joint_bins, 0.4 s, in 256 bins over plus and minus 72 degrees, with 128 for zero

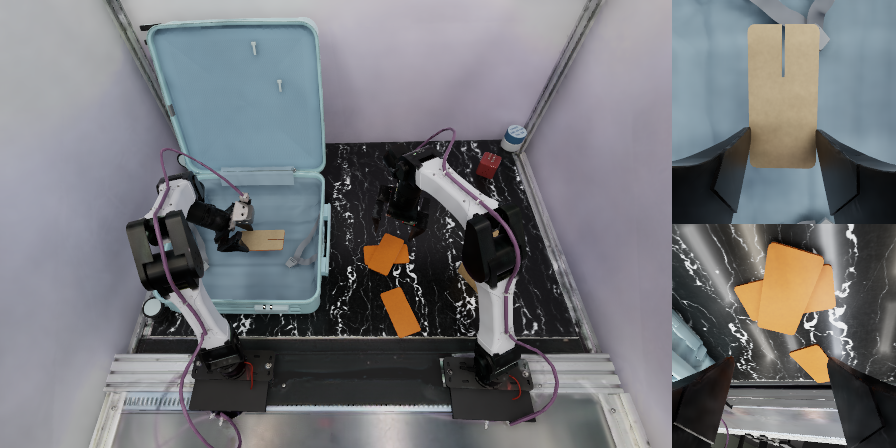R joints 27 119 105 -72 -5 40, 333 -92 118, 4 12 -99, -22 -97 -12, 86. L joints 18 106 78 -77 45 114, 313 305 106, 5 -73 -68, -100 -2 -6, 62. Camera -197 10 958, 55 5 -83, 4 -100 -4

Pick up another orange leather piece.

130 133 122 138 129 139 255 129 134 124 136 126 128 60
